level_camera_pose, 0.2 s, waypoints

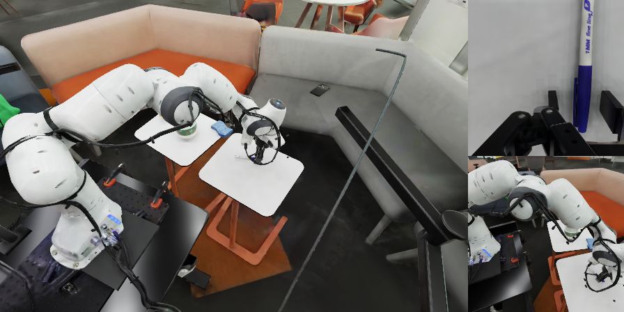R 113 921 762, -17 99 2, 15 1 99, 44. Camera 939, 0 76 64, 100 0 0
R528730441483599502515501599044

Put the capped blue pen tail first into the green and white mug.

R529731442483598503516500599045
